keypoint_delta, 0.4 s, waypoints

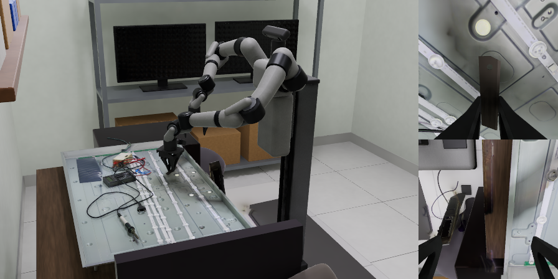R -68 697 1986, 1 100 2, -95 1 -32, 89. L -161 763 1732, 0 100 0, 92 0 -40, 17. Camera 859, 0 34 94, 100 0 0

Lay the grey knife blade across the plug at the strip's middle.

L495502462486500490511500509
